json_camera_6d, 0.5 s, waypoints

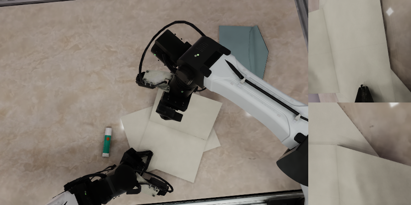R 44 -2 685, -22 38 90, 33 -84 44, 95. L -17 155 723, 59 -33 74, -34 72 60, 0. Camera 752, -2 -25 -97
{"right": {"position": [0.044, -0.002, 0.685], "rotation": [-0.917, -0.395, -0.060, 0.331, -0.835, 0.439], "gripper": 0.095}, "left": {"position": [-0.017, 0.155, 0.723], "rotation": [0.729, 0.609, -0.314, -0.344, 0.722, 0.600], "gripper": 0.000}}

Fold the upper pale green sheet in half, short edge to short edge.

{"right": {"position": [0.042, 0.023, 0.633], "rotation": [-0.864, -0.496, -0.088, 0.347, -0.712, 0.610], "gripper": 0.095}, "left": {"position": [-0.035, 0.168, 0.743], "rotation": [0.744, 0.606, -0.282, -0.404, 0.744, 0.532], "gripper": 0.000}}
